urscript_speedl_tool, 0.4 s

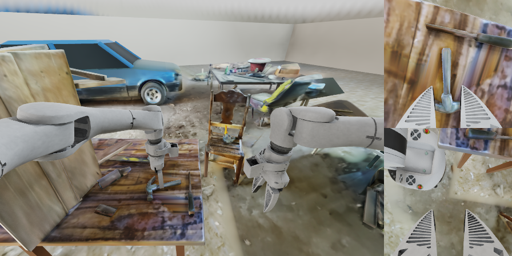R 261 522 371, 0 100 0, -18 0 98, 71. L -152 611 536, -1 100 0, 28 0 -96, 62. Base. Camera 667, 0 50 87, 100 0 0

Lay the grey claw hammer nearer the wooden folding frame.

speedl(in_tool([0.000, 0.000, 0.000, 0.00, 0.00, 0.00]), a=5) # right
rq_move(104) # right
speedl(in_tool([0.000, 0.001, 0.009, 0.00, 0.00, 0.00]), a=5) # left
rq_move(123) # left
set_base([0.000, 0.000, 0.000])
